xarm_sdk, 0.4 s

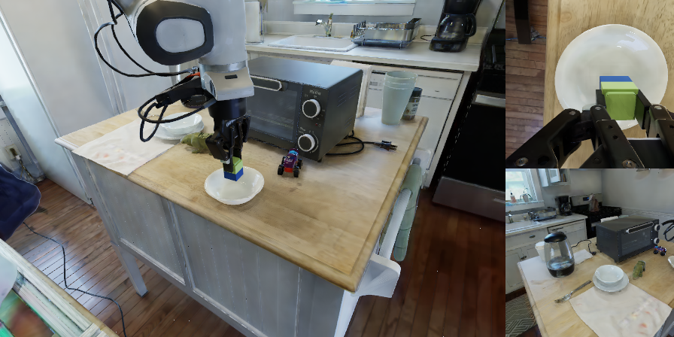R 438 -237 88, 0 0 -100, 100 6 0, 32. Camera 22 -557 413, 70 45 -55, 52 -85 -4
arm.set_servo_cartesian([437.8, -236.7, 87.7, 179.9, 0.0, 93.6])
arm.set_gripper_position(307)

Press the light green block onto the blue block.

arm.set_servo_cartesian([435.4, -234.9, 86.9, 179.8, 0.0, 93.6])
arm.set_gripper_position(0)
